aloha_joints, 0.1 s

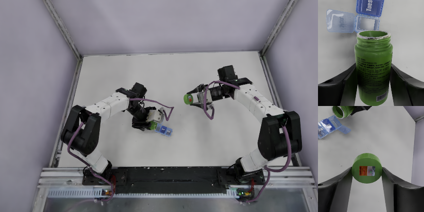R joints 13 89 64 -40 -65 -104, 307 -89 178, -3 93 -38, 75 27 60, 48. L joints -28 96 60 -49 27 74, 241 124 50, -14 -45 -88, -97 23 3, 49. Camera -170 15 955, 49 4 -87, 0 -100 -4
[-0.486, 1.668, 1.055, -0.850, 0.474, 1.289, 0.56, 0.225, 1.552, 1.120, -0.703, -1.133, -1.813, 0.56]

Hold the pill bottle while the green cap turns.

[-0.560, 1.681, 1.101, -0.870, 0.295, 1.185, 0.05, 0.225, 1.552, 1.120, -0.703, -1.133, -1.813, 0.05]
